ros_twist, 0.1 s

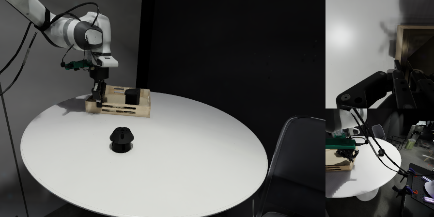R 659 189 44, 0 0 -100, 82 57 1, 10. Camera 194 -374 319, 82 44 -36, 51 -85 12

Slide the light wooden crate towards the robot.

twist: {linear: {x: -0.151, y: -0.016, z: 0.014}, angular: {x: 0.00, y: 0.00, z: 0.00}}
gripper: {position: 0.000}
